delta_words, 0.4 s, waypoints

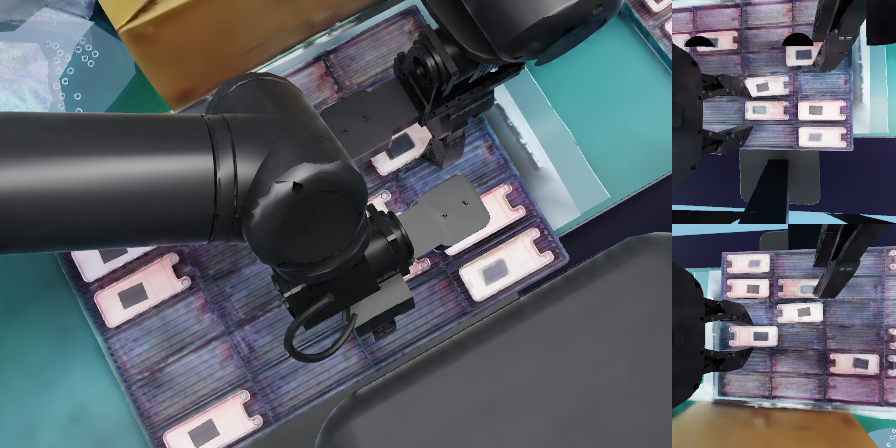R 95 708 217, 0 100 0, -50 0 87, 43. L 23 709 42, 0 100 0, 47 0 -88, 50. Camera 755, 0 99 16, 100 0 0

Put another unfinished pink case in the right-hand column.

R right 11 down 2 away 7 tipaway 0 close 10 L right 10 down 2 away 10 tipaway 0 close 1
